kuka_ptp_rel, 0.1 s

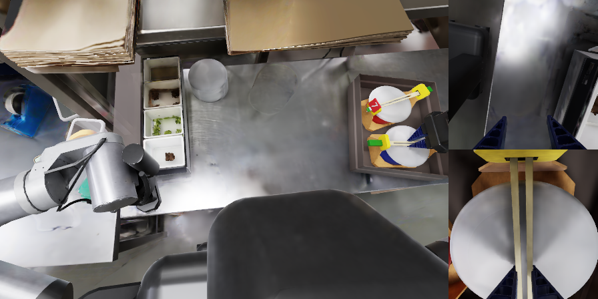R joints -47 -89 49 -47 -106 81 -22, 305 -609 138, 0 0 -100, -99 12 0, 15. L joints -75 87 -60 -142 96 84 -89, 232 220 185, -2 6 -100, 97 23 0, 41. Camera 136 33 819, 30 -3 -95, -11 -99 0

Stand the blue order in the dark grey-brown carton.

R: PTP_REL {A1 0.00, A2 -0.03, A3 0.05, A4 -0.08, A5 -0.01, A6 0.07, A7 0.10}
R: GRIP(35.9)
L: GRIP(41.6)
